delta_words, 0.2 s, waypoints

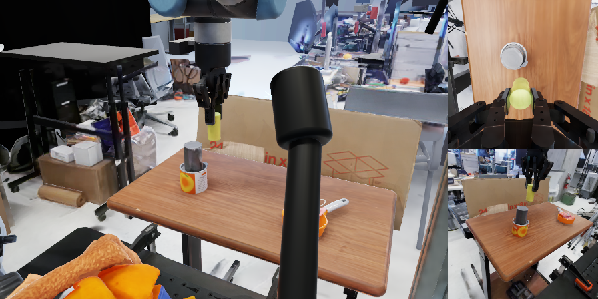R -23 256 750, 0 100 -1, 44 1 90, 27. Camera 446, 0 42 91, 100 0 0

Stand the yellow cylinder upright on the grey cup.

R left 19 up 5 away 2 tipaway 0 close 13
